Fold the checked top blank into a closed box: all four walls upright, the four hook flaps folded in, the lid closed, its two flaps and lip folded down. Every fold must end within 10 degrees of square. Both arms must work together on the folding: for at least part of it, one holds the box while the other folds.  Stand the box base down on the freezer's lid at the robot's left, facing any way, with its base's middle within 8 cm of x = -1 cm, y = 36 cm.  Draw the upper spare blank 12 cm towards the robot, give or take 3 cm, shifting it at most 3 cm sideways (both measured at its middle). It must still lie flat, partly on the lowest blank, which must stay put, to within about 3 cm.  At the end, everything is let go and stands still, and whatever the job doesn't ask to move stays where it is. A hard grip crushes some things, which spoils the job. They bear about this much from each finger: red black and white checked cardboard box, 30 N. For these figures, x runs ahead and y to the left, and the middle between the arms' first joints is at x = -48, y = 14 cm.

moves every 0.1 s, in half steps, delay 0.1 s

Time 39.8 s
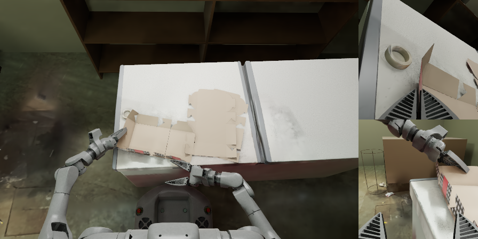C566 R496808313408534520521497598094e594759216 L433815376551548571577438485003e386738239

R526482485510502486500 L506494508500516500500
R526492487510502486500 L504494514500522502500
R526500489508502486500 L509492518500528502500
R526508493508504486500 L509486526502534502500
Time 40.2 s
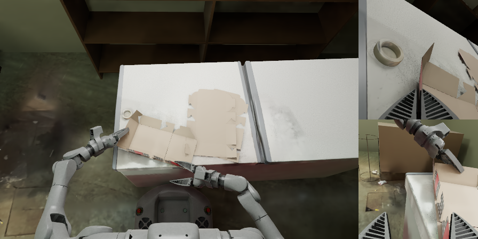C566 R502805312413542526522487597088e599753210 L437815376562548562574437475003e385735248

R528514495510504486500 L509484528502536502500
R528518493510502486500 L505484534502534502500
R526518495510502486500 L509484536504532502500
R522516497510502488500 L509484534504522502500
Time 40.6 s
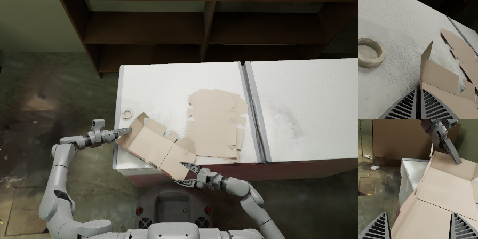C566 R509809312419550532524478595088e601750206 L441816377576549543564437456004e388730269

R518512497508500492500 L507486528504514500500
R512508498508500494500 L507490518504512500500
R502500498506498496500 L504492516502506500500
R500496496506498498500 L502492512
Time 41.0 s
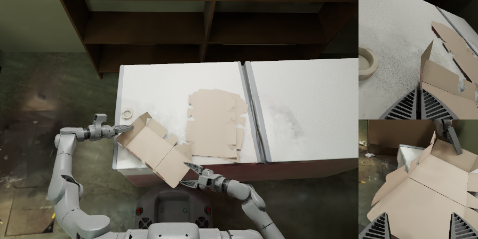C566 R514813313424555535524473593088e602747203 L443815380581548534559438449003e394727282

R502498498506498498500 L500496504
R500498496506498498500
R500496498506498498500
R500496498506498498500
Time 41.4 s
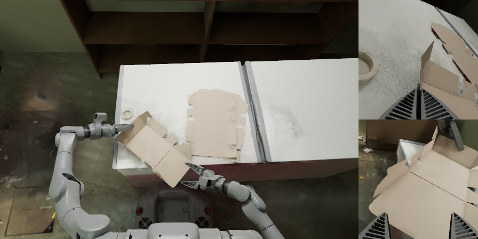C566 R516815313426556537524470592088e602747202 L443815380581548534559438448003e395726284

R500494500506498498500 Le496488506
R498492498 Le496486506
R494492498 L490494508
R492490498
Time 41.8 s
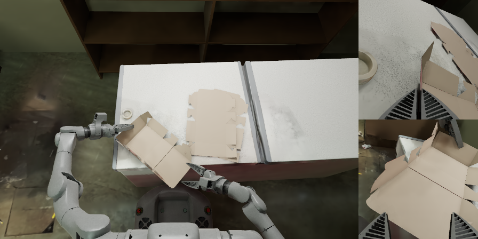C566 R518815313428557538523468592088e603746201 L443814380581548534559438448003e395725284

R490490498
R490490498
R490490498
R494492498
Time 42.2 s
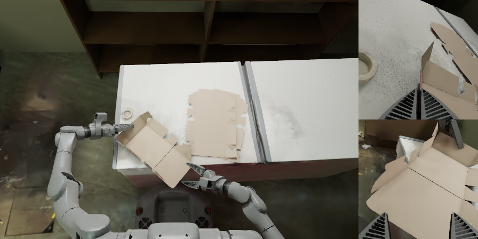C566 R517815313427557538523468592088e603746201 L444815380581548534559438448003e395725284

R496496500
R496498498
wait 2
R498522504504500500500
R500546510506498500500
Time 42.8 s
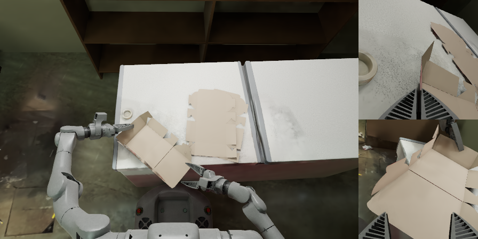C566 R516815312427556538522467592088e602746202 L444814380581548534559438448003e395725285

R505556518508498502500
R505554522510498502500
R491532526502500504500
R477510535496502506500
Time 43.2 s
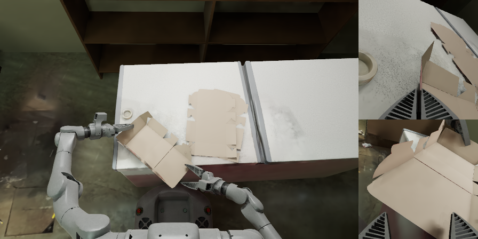C566 R516826314426554539521463591088e600750205 L444814380581548534559438448003e395725285

R485494528484502514500
R503494518473502521500
R508496516471502523500
R506496516471502521500
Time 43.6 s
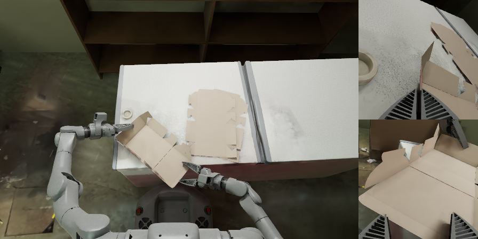C566 R512825317419548532524478594089e598755212 L443815381581548534559438448003e395725285

R502498512482502513500
R504504512494502502500
R510502498506500502500
R514496492514500504500
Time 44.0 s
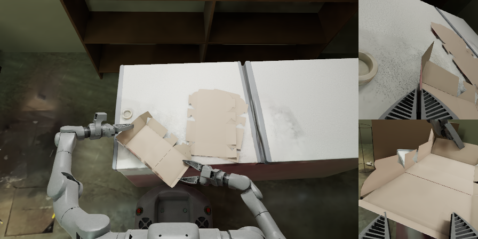C566 R513823318415544528525487596089e597757216 L443815381581548534559438448003e395725285

R512494490514500504500
R510492488514498508500
R512486490520496513500
R508486494520494515500
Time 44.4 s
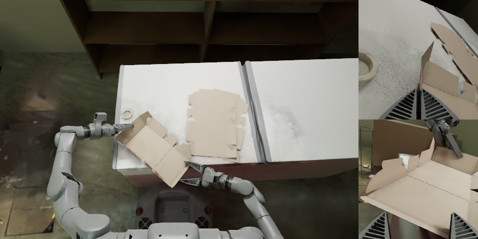C566 R515822316413537532525477594089e596757215 L443815381581548534559438448003e395725285

R502484500517492518500
R500486508510496512500
R502494512
R500496504
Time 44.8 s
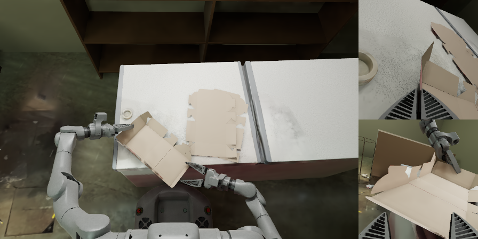C566 R516820315409526531523470593089e593760218 L443815381581548534559438448003e395725285

R498498502
hold
R492492506502498494500
R484488510506496488500
R488498514498500492500
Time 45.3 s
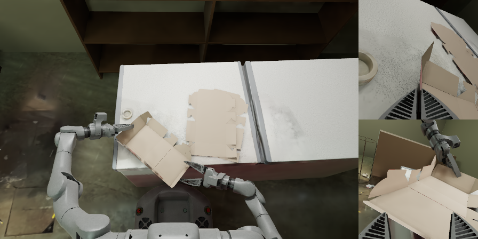C566 R514818316409527530521467592089e593760219 L443815381581548534559438448003e395725285

R490506514492502502500
R488506516488502506500
R487502520486502508500
R498514514498502502500
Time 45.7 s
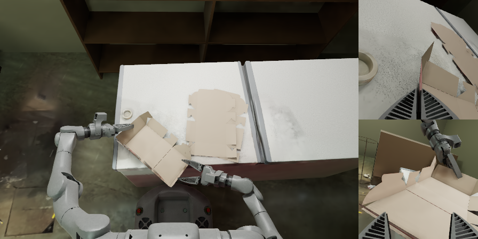C566 R511817318408526529521471593089e592760220 L443815381581548534559438448003e395725285

R508526504510502496500
R498514504510500498500
R486504514
R488500514
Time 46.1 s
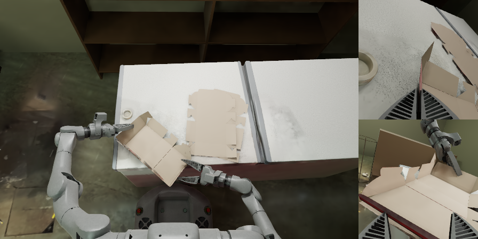C566 R510820319408526530521468592089e590762222 L443815381581548534559438448003e395725285

R496500508
R516494494492504496500
R528486483486506494500
R523498479486504494500
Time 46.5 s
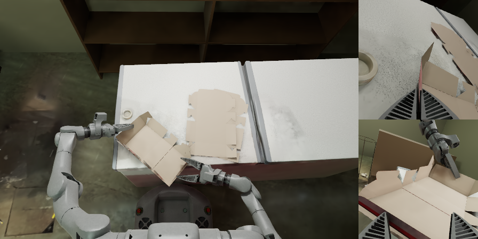C566 R510817320409527531522469592089e591761221 L443815381581548534559438448003e395725285

R526480485482512503500
R538450499478520509500
R524474489484512504500
R506506486490502500500
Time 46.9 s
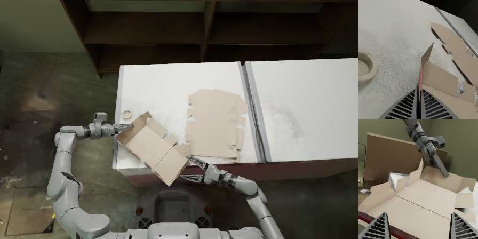C566 R516809319411527536530478593089e596756213 L443815381581548534559438448003e395725285

R504512494
R504510498
R504510498
R504510498
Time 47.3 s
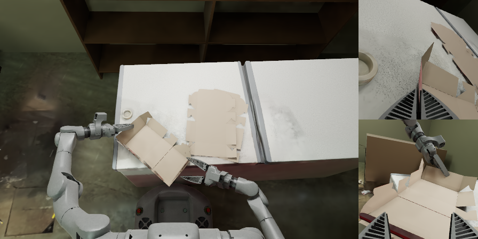C566 R516809318411528535531480593089e597755212 L443815381581548534559438448003e395725285

R502506500
R502504500
hold
hold
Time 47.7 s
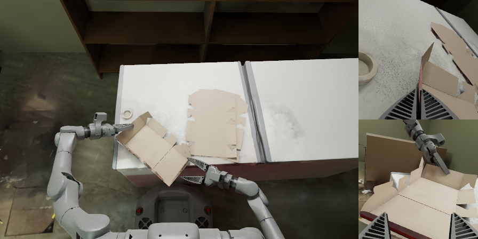C566 R516810318411528535531481593089e597755212 L443815381581548534559438448003e395725285

hold
R519500523500506500531
R537500547498510500531
R546498559498512500516
R540498565498512500500
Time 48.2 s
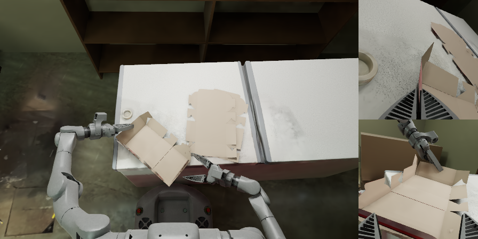C566 R521810323412529539535483592118e597756214 L443815381581548534559438448003e395725285

R536498569498512500500
R534496569498512500500
R532496571498512502500
R530498575498512502500
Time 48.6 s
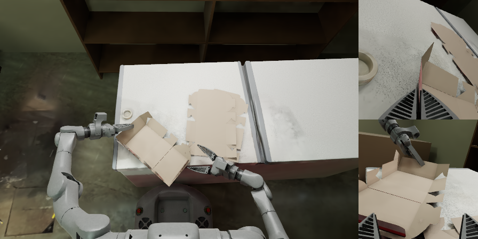C566 R528811336416530545542485589119e597758219 L443815381581548534559438448003e395725285

R528498573498512500500
R526496571498512500500
R526496573498512502500
R526496571498512502500
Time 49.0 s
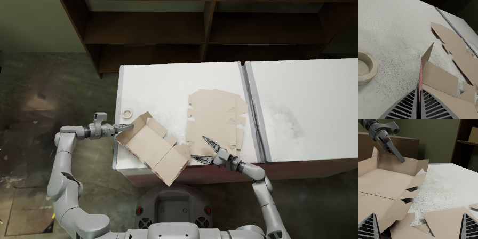C566 R534812349420531551550488586119e595760227 L443815381581548534559438448003e395725285

R510504574498514502500
R492512576498516502500
R488514568498514500500
R477524551498510500500
